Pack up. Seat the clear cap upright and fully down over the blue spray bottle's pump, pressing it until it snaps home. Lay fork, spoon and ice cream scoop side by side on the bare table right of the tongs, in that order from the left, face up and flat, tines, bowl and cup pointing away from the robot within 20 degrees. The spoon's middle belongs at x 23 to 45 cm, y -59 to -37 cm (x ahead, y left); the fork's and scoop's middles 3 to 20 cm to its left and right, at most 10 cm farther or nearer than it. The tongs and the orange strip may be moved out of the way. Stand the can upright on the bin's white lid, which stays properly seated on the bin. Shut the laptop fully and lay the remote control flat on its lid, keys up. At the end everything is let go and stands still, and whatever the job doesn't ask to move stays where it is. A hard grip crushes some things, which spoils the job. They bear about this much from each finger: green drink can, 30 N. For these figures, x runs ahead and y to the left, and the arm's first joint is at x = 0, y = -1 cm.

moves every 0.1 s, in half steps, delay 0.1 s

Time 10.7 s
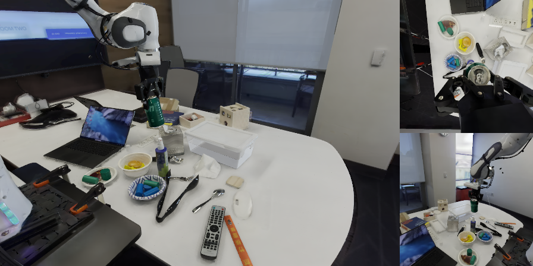C526 R450574461495600508551496586065e386450376

R646512641507574509500
R645512643508572512500
R645514643508572512500
R645524645510574513500
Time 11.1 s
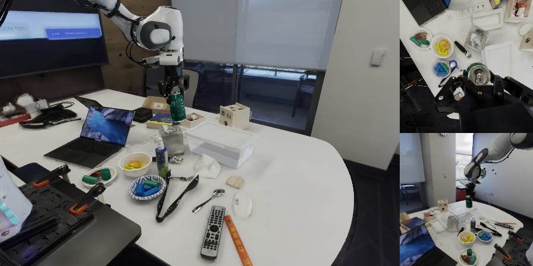C526 R471575478498599514580493560065e396461392

R644532647512574514500
R634560640513574514500
R625584634515572515500
R595598613513560514500
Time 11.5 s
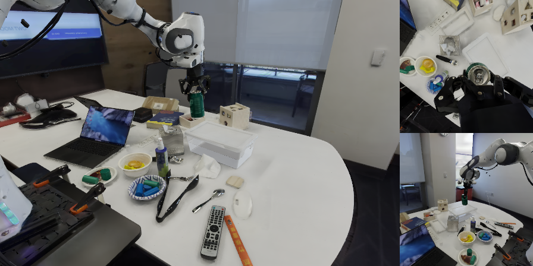C526 R493579495501598520597494523065e407479405

R573602594512548514500
R540592569509528510500
R518578554507514509500
R502564540506504507500
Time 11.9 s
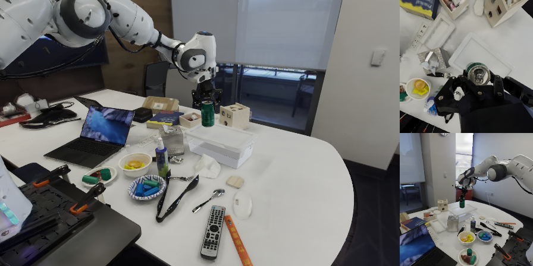C526 R504597505503597523600497498065e416501412

R497556533506500507500
R494538528507500505500
R493526525507500505500
R493514525507500505500
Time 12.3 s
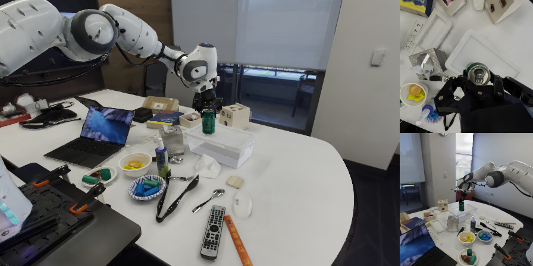C526 R505605506503597523600498497065e417508414

R493508525507498505500
R491506522507498505500
R489506521507498505500
R488506519507498505500
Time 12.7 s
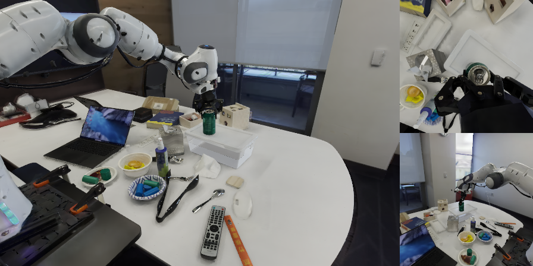C526 R506606506503597523600498496065e418510414

R488506519507498505500
R488506519507498505500
R488506519505498504500
R488506517505496504500
R490506513
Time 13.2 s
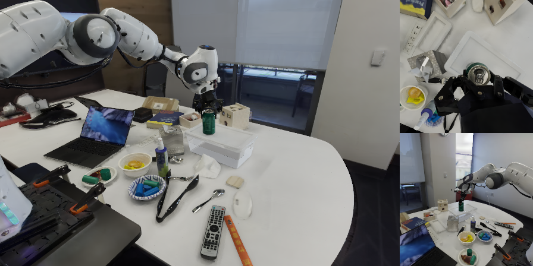C526 R505606507503597525600499495065e418511414

R491506507
R491506505
R490506502
R491506501
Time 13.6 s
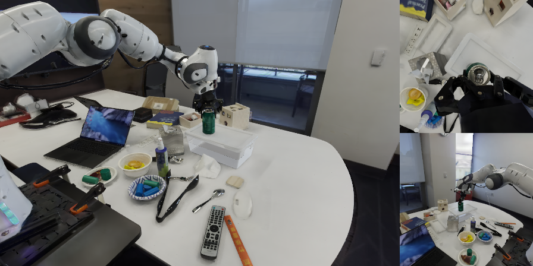C526 R505606509502597526600499496065e418511414

R491506501
R492506499
R492506499
R492506499498498504523
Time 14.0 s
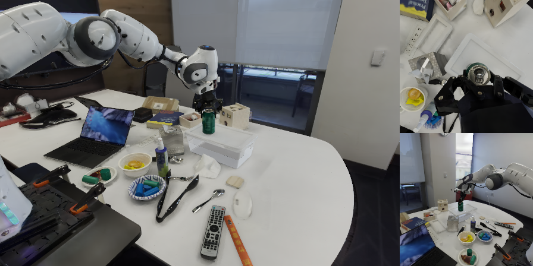C526 R505606509502596526600499496065e418512414

R492506499498498504523
R492504499499498502521
R500496500500498500512
R504486500
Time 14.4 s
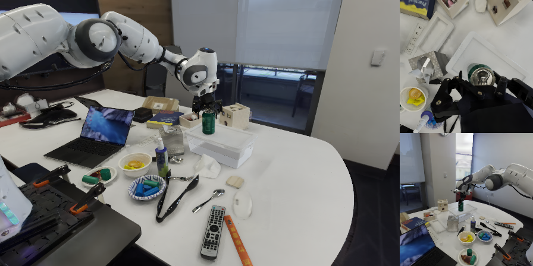C526 R503609509501597525600500497088e418513414

R504482500
R503486497
R500492496
R498494495
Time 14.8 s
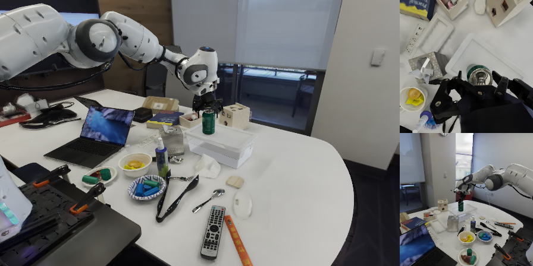C526 R504608509501596526600499497088e418513414

R498496495
R497496497
R498496495
R497464486
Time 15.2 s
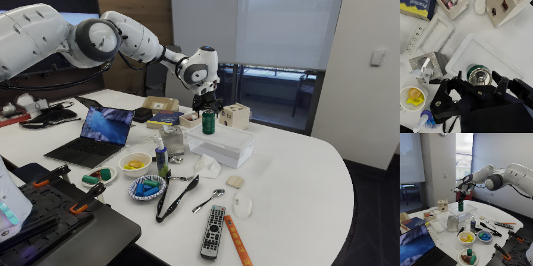C526 R504607509501597526600500498088e418512414

R497430477
R456408486497490497500
R413398495496478494500
R361434519494466489500
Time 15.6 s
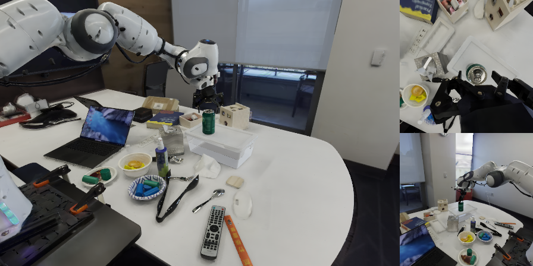C526 R504598509501596527600499500088e416506413

R326476536491458485500
R314512544491454481500
R316532547490452478500
R325534547492452477500
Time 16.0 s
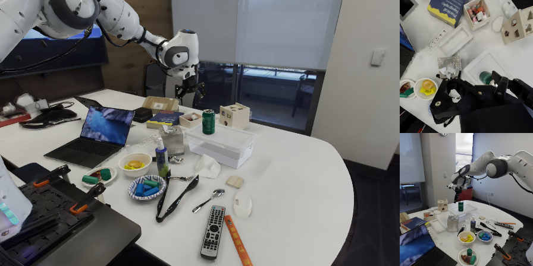C526 R479592518499597526598495521088e405492416

R333530550494452478500
R338522552496452479500
R339518555496450479500
R342518558497450477500
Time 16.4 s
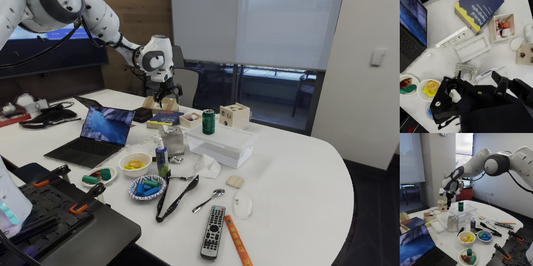C526 R448598529501598522587488548088e391488420

R342518563497450477500
R342520565496450479500
R344522570498450480500
R346526575498450480500
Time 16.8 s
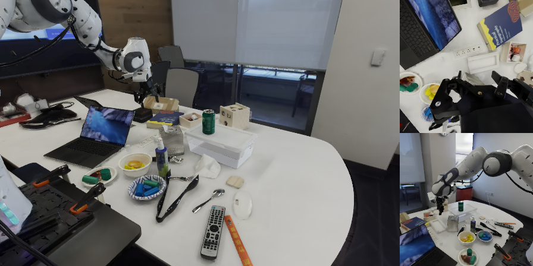C526 R420599537502598520570485569088e380489423

R350532581499448478500
R359534585498450480500
R365536586498452480500
R399532574498464484500
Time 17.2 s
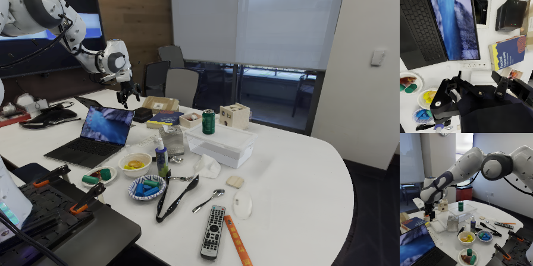C526 R398601545504598519552482584088e372492425

R429526565500472485500
R469520548500482489500
R496516535501490492500
R509512525501496492500
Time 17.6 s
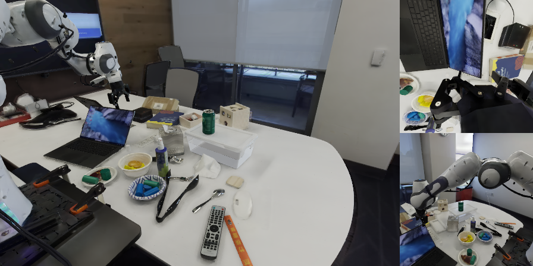C526 R385604551505598518539481590088e367498428

R511510520503498493500
R512510518502498494500
R510510517502498494500
R508510517
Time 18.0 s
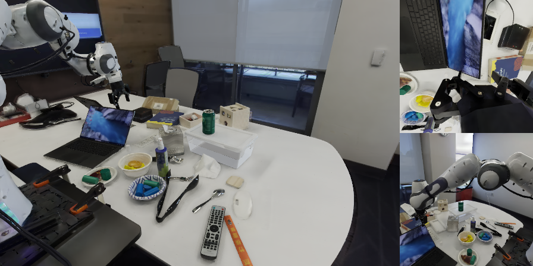C526 R385604552506598518538481591088e367500429

R505508513
R501506507
hold
hold
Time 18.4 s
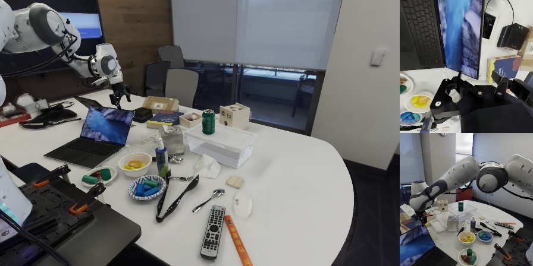C526 R386606554508598519536479591088e367503430

R500496500
R499496497
R499498497
R500498496
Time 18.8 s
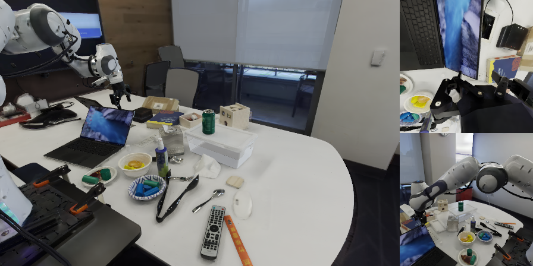C526 R386605555508598519536479591088e367503430

R500498496
R500498496
R500498496
R500498496
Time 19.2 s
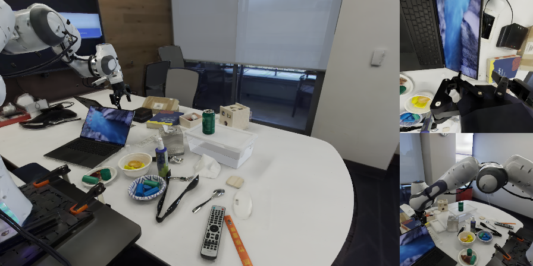C526 R386605555508598519537479590088e367503430

R500498496
R500498496
R500498496
R500498496
R500498496
R500498496
R502526501
R504552506498498499500
R505582513
R508606523500496500500
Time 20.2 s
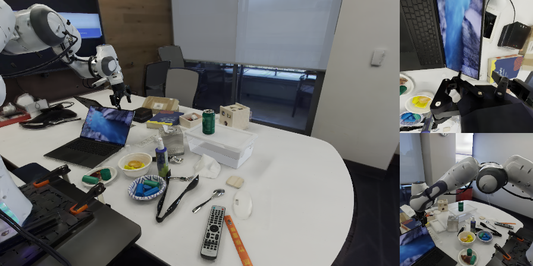C526 R386608553508598518537480591088e367505430

R507608529
R505600535504494500500
R498570525506494501500
R490542518508494501500
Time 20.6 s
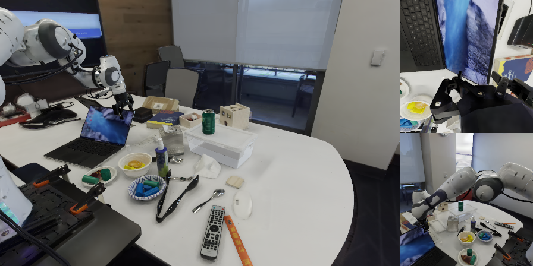C526 R388623553508598515537483591088e368514432

R486520507508496501500
R484508497506496501500
R482492481
R477478466501496503500
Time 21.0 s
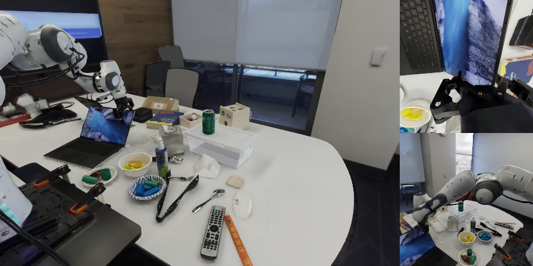C526 R387626553508598517536481591088e368515432

R472462453498496504500
R469452445497496503500
R461446424493496506500
R454444404489496506500
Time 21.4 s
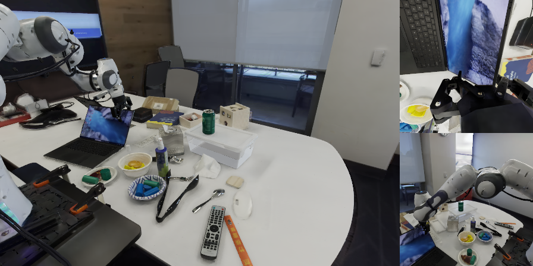C526 R385621548508598517537481591088e366505430

R448444388489496506500
R444448376486496507500
R442456366486496507500
R440464361486496507500
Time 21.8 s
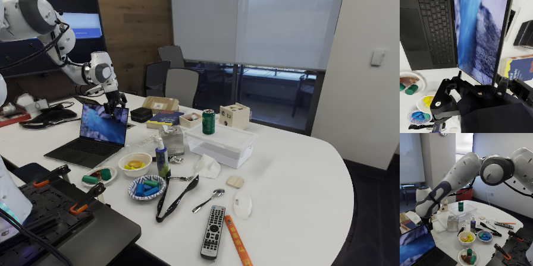C526 R381614538506599513537486592088e364493426

R439476358486496507500
R440486357486496507500
R439496358486496507500
R443506360486498507500
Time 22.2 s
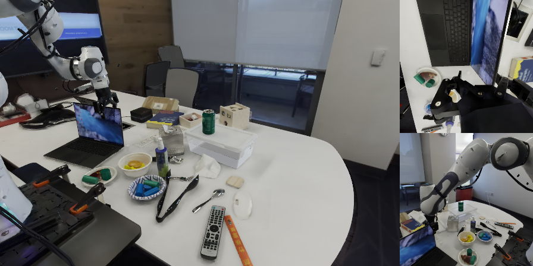C526 R374608521504600507536493593088e362479418

R445518365489498506500
R447526370491500505500
R449540376493502506500
R451550381496504505500
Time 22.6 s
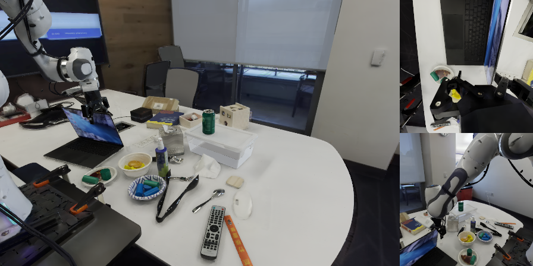C526 R367610504502600501534499594088e360471411

R454562389
R459570398
R463578410
R467584420
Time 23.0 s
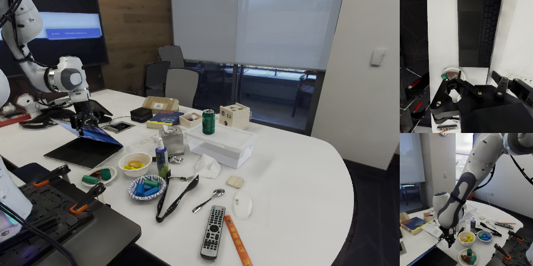C526 R360619485501600498534501594088e357469409

R472592434
R476600444
R481612457
R486620468
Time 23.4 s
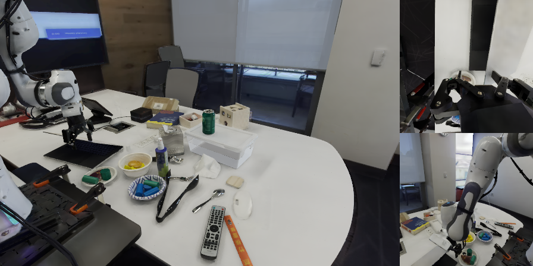C526 R356631474500600498535502594088e355472411

R490612483
R495604496
R501590509
R506580522
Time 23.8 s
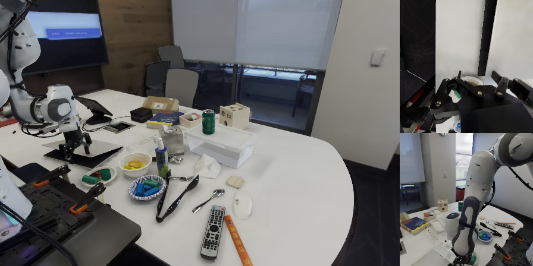C526 R354643468501600498535502594088e353479416

R507566529
R508556532506502502500
R509548534506502502500
R507544534506500502500
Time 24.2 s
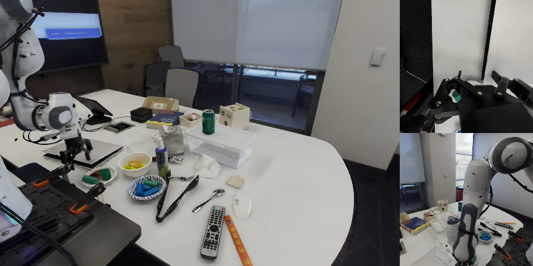C526 R354649467501600497536503593088e353484420

R507542534506500501500
R508542532506500501500
R508542532506500501500
R508542532506500501500
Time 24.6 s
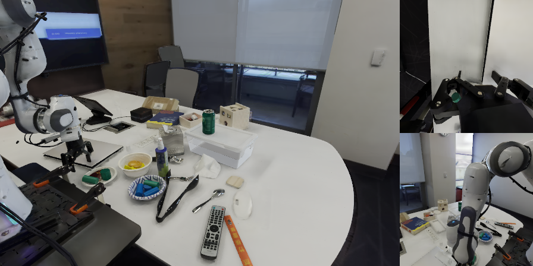C526 R354653467501600497536502593088e353487421

R508538532506500502500
R508532532
R509532530
R509532530
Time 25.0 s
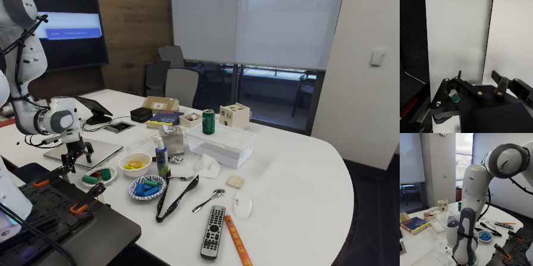C526 R354653468501600498536502593088e353488422

R508532527
R508532523
R507532518
R507530518
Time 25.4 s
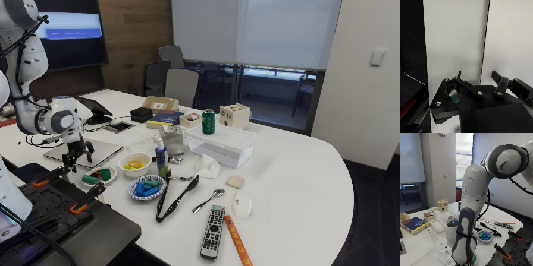C526 R354653469500600499536501593088e354488422

R507530518
R507502518503498499481
R507474518503498499481
R530448541502498501484
R553426560500496500494
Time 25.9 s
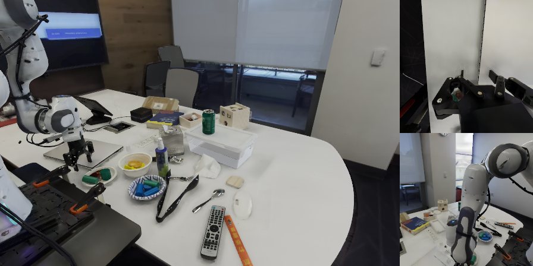C526 R354652471500600500536500593068e355487422

R585428591
R605436615500494500500
R617454628499494502500
R620470632500492500500
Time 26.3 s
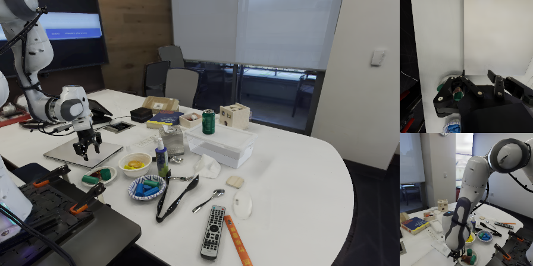C526 R366642484500600500536500593069e359484421

R621482635498492499500
R617492637498490499500
R607502631499490497500
R600506626499490497500
